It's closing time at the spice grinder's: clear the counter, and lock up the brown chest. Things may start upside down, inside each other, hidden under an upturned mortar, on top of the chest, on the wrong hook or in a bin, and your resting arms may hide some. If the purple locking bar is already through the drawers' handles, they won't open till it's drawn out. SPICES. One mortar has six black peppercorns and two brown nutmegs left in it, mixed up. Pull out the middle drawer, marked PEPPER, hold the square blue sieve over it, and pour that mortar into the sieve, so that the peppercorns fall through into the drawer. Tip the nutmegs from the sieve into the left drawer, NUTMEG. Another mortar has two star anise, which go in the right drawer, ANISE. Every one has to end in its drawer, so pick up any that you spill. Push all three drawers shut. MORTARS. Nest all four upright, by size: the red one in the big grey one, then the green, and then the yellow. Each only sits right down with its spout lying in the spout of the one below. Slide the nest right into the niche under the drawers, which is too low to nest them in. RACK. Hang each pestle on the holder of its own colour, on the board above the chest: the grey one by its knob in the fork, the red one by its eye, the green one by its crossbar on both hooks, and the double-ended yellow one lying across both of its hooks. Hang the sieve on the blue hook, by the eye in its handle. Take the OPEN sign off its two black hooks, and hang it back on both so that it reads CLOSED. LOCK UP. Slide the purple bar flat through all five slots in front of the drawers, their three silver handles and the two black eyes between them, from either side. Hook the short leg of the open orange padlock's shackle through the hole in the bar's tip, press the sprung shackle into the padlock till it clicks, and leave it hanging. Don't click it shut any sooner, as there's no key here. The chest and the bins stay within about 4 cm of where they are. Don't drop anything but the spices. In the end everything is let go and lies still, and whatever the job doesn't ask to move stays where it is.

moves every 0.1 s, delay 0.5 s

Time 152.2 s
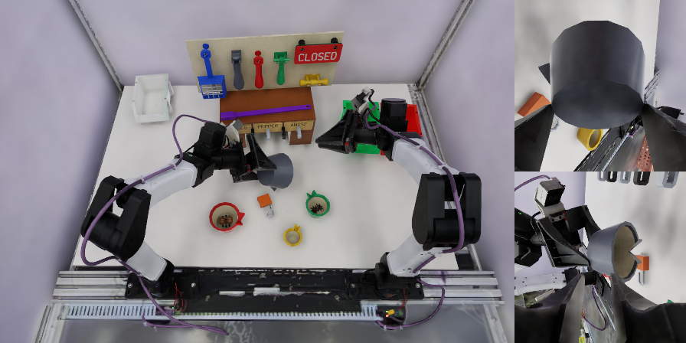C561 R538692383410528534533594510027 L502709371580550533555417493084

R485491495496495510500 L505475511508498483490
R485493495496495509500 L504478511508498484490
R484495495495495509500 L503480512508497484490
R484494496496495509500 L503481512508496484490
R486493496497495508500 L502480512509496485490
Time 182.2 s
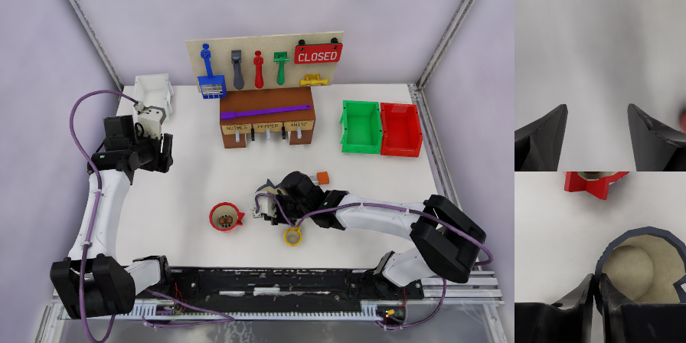C561 R504726341428568516500478598008 L430695374518573566597500474057

R502502499
R501502499
R502502499
R502502500
R502502500
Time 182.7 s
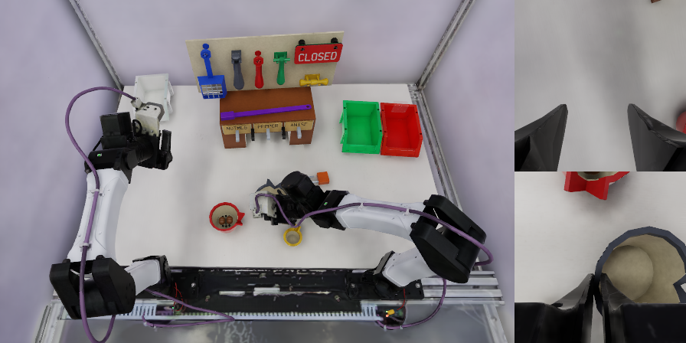C561 R504726341428568516500478598008 L430691375519571568596499473057

R502502499
R501502499
R501501499
R502502499
R502502500500501499529
R502502500500501499529
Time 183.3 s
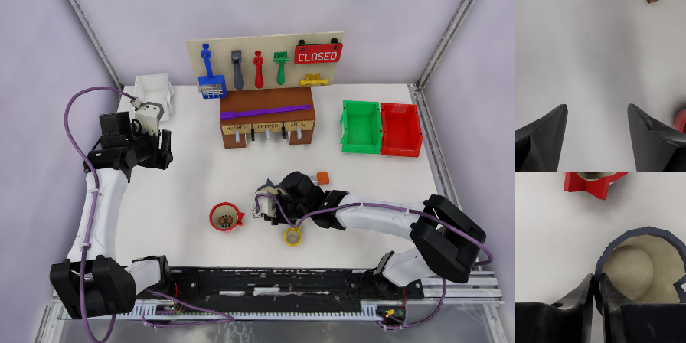C561 R504726341428568516501478597008 L430691375521571568596498473057

R502496498499501499526
R503491495
R503480491
R503469489
R501463492496507501500
R498461495495514503500
R499469501492520503500
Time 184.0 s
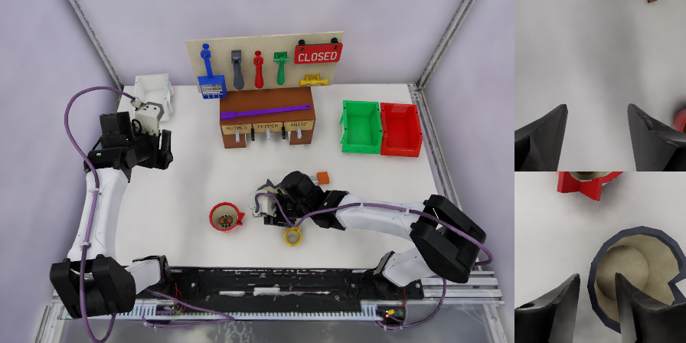C561 R504725342428567518502476597036 L430691375521571568596498473057

R501476508490524503500
R502478519490527503500
R502479527491528504500
R502483535492528504500
R503488540491529503500
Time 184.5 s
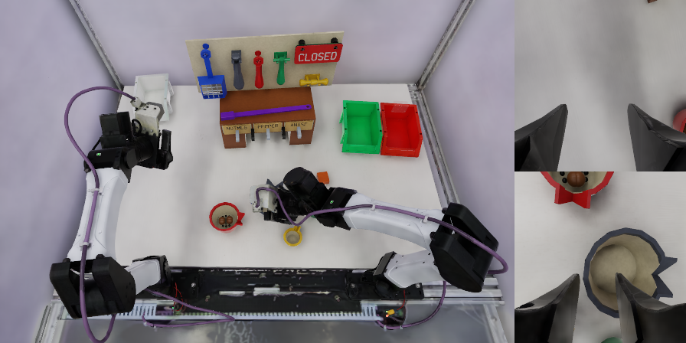C561 R505716342428565524509475596036 L430691375521571568596498473057

R505493545491529503500
R504492546492529503500
R503493531494521503500
R503494532495521503500
R503495534495522503500
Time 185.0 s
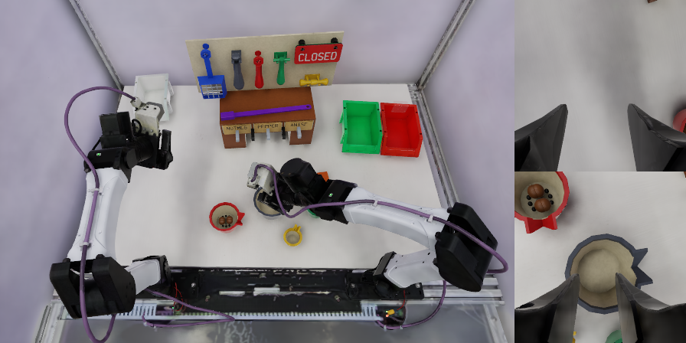C561 R503709350433563540537482591036 L430691375521571568596498473057

R501494530495518503500
R502495534496521503500
R503496535495523503500
R503496541495526504500
R504498544495528504500
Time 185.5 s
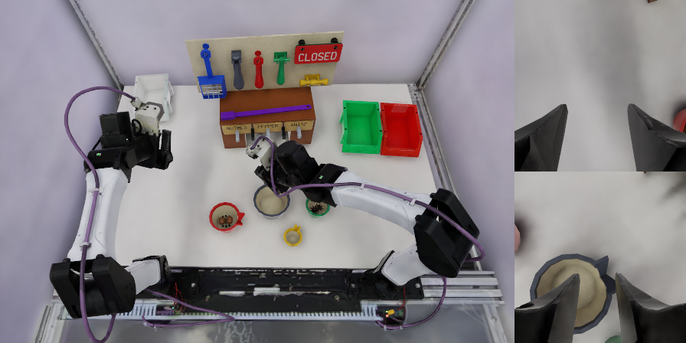C561 R504708363444564553560487579036 L430691375521571568596498473057

R506500529496522502500
R506501525496522502500
R506500522496521502500
R505499521496519502500
R506500520497519502500
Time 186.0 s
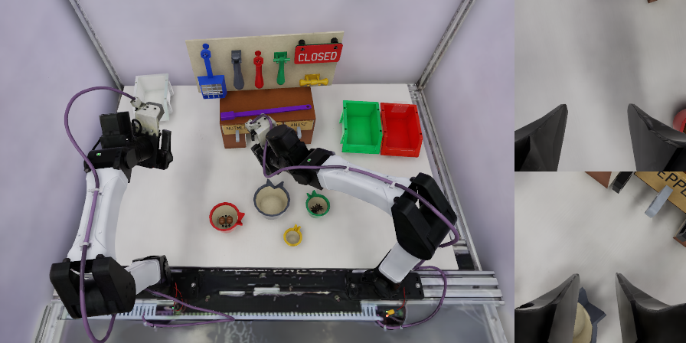C561 R502707379457563565580492560036 L430691375521571568596498473057

R507502516496519502500
R506502514497518502500
R506501513497517501500
R507501511497516501500
R507500509497515501500
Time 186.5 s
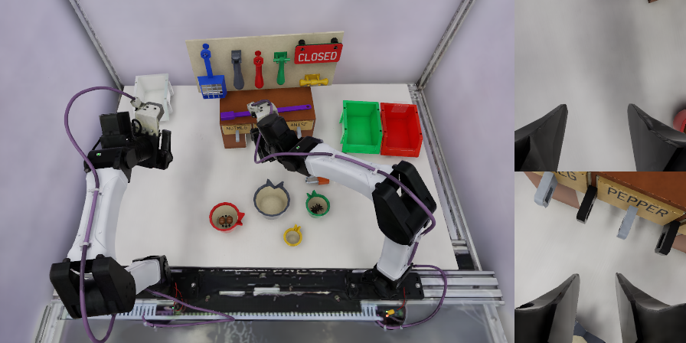C561 R502708390471563572591495541036 L430691375520571568596498473057

R507501507497515501500
R507502506497515500500
R506503506497515500500
R506503505497515500500
R507502502498512500500
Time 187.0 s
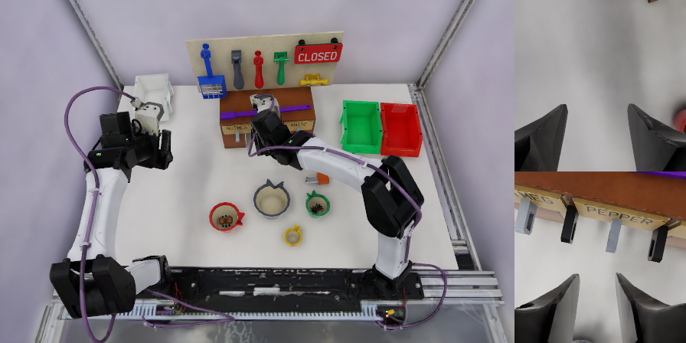C561 R501709395481563576597498525036 L430691375520571568596498473057

R507501500498509499500
R506500499498506499500
R505499499498505499500
R504499499498504498500
R504499499498504498500
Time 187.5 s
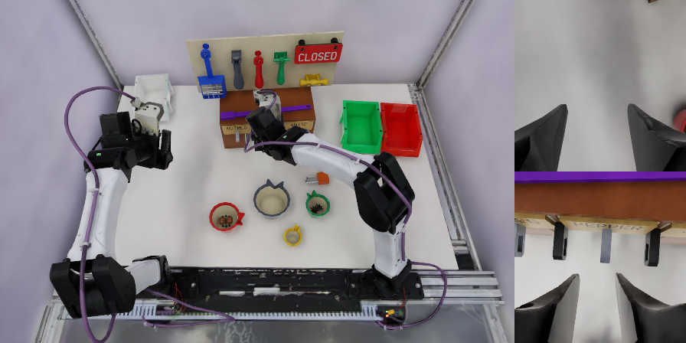C561 R502709398491563577599501511036 L430691375520571568596498473057

R504499499498503498500
R503501498
R503503497
R501503498
hold
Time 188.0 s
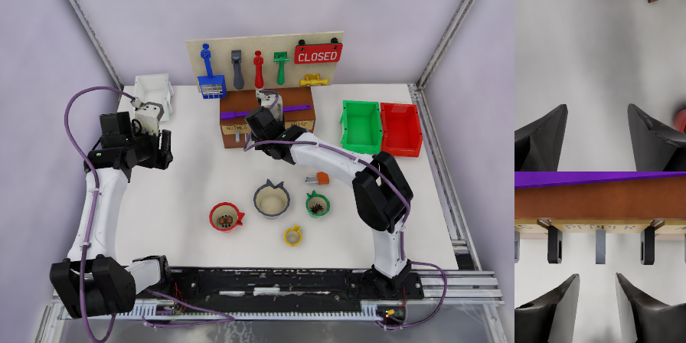C561 R503709399494563577600501506036 L430691375520571568596498473057

hold
hold
hold
R498505507
R498510514
